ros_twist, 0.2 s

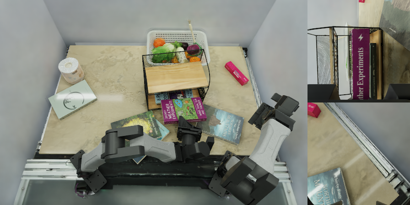R 173 -448 128, 41 -34 -84, -64 -77 0, 60. L 216 -107 107, 97 -16 -18, -19 -2 -98, 21. Camera -158 14 939, 49 0 -87, 1 -100 1

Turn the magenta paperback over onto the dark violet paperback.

right_twist: {linear: {x: 0.000, y: 0.000, z: 0.000}, angular: {x: 0.00, y: 0.00, z: 0.00}}
right_gripper: {position: 0.060}
left_twist: {linear: {x: -0.001, y: -0.006, z: 0.005}, angular: {x: -0.03, y: -0.02, z: 0.01}}
left_gripper: {position: 0.000}
